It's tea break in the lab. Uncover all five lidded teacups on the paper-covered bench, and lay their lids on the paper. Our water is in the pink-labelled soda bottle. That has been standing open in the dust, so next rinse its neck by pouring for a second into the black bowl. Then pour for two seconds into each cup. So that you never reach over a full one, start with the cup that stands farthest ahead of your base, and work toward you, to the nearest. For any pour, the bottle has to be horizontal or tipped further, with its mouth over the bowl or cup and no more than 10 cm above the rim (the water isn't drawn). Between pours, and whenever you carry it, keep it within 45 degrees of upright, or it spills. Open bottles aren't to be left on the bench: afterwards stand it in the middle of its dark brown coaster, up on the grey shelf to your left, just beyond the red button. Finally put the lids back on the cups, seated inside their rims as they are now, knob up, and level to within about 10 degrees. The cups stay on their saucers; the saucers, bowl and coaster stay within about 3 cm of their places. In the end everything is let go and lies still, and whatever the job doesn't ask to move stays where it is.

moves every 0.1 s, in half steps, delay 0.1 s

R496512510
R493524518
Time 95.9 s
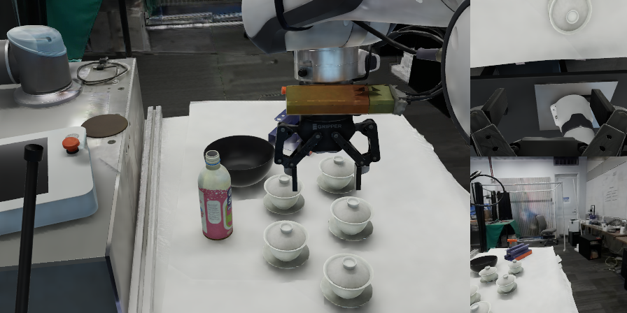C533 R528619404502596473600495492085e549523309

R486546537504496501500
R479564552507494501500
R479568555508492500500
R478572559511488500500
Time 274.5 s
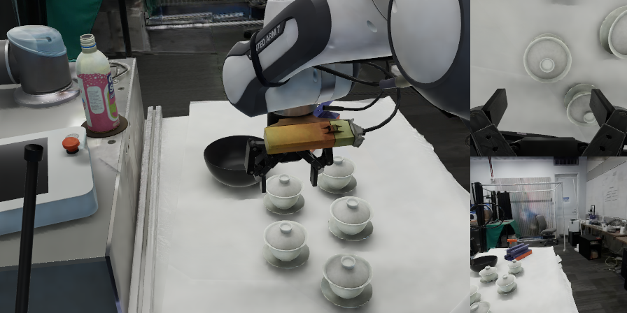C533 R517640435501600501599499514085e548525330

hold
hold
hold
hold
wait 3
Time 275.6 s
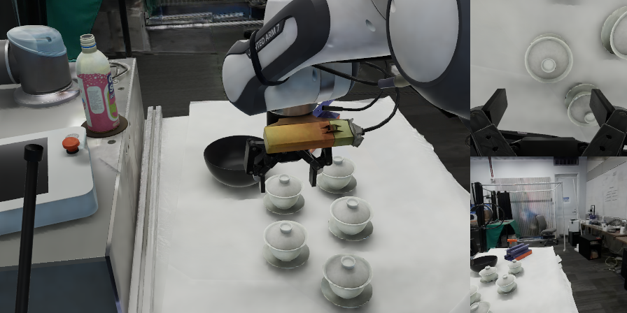C533 R517640435500600500599500514085e548525331

hold
hold
hold
hold
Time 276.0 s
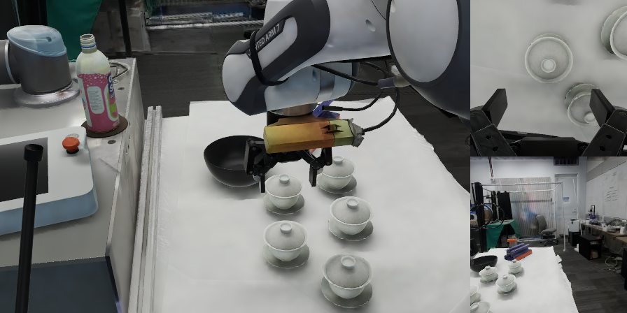C533 R517640435500600500599500514085e548525331

done
